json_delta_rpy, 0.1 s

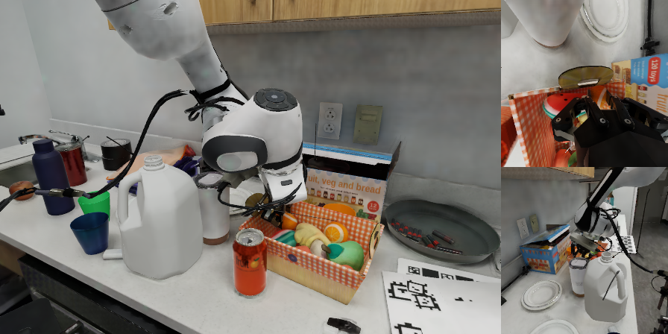R 661 39 63, 37 22 -90, 91 13 40, 37. Camera 178 -348 448, 64 67 -38, 72 -70 -1

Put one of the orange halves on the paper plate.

{"arm": {"position": {"x": 0.1, "y": 0.1, "z": 12.5}, "rotation": {"roll": -0.1, "pitch": 0.1, "yaw": 0.0}, "grip": 0.00}}
